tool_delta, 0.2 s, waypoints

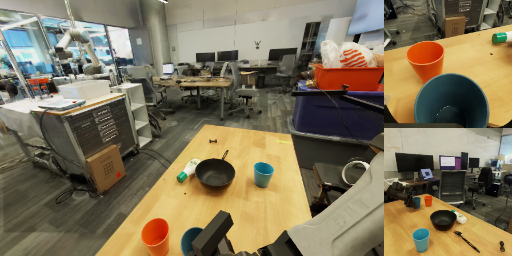R -8 476 213, -64 42 64, 71 1 71, 61. Camera 519, -3 43 90, 100 6 0

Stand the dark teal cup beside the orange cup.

R489496501500499499493
